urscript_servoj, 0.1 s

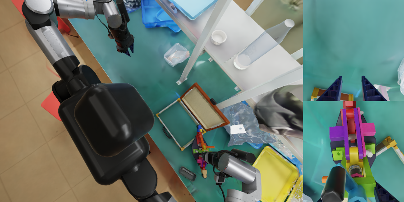R joints -85 -103 90 -113 -101 63 65, 308 -373 214, 0 0 -100, -80 60 0, 46. L joints -31 111 -38 -112 116 60 -32, 298 371 240, 5 -16 -99, 95 33 0, 29. Camera 118 -109 1044, 13 19 -97, 81 -58 0
servoj([-1.4862, -1.7949, 1.5793, -1.9725, -1.7706, 1.0951, 1.1288]) # right
rq_move(141) # right
servoj([-0.5376, 1.9445, -0.6689, -1.9510, 2.0263, 1.0448, -0.5669]) # left
rq_move(185) # left

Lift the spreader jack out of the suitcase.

servoj([-1.4718, -1.8076, 1.5886, -1.9318, -1.7911, 1.0875, 1.0713]) # right
rq_move(254) # right
rq_move(183) # left
